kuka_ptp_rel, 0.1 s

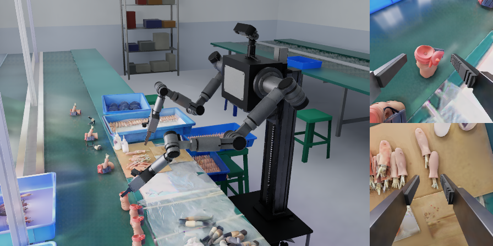R joints 138 -106 -89 -75 -20 104 17, 510 -217 74, 33 -9 -94, -26 -96 0, 33. L joints -138 -89 101 -46 -39 59 45, 710 267 71, 50 -49 -71, -69 -72 1, 67. Camera 943 1614 869, -32 -88 -34, -94 34 0

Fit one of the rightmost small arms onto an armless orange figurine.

R: GRIP(30.9)
L: PTP_REL {A1 -0.92, A2 -0.38, A3 0.04, A4 2.41, A5 -0.32, A6 -1.24, A7 0.99}
L: GRIP(66.1)
